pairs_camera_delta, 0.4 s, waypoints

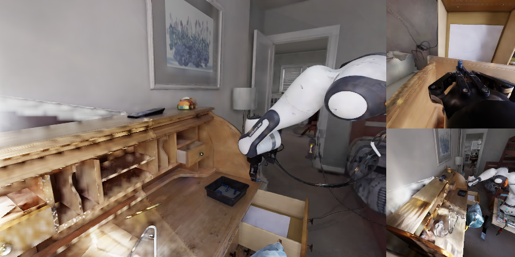R 321 262 987, 13 91 40, -44 42 -80, 14. Camera 543, -1 -98 -21

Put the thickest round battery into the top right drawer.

position x=+60 y=+14 z=-24 rotation rx=-6.3 ry=-6.1 rz=+2.6 grip=-14
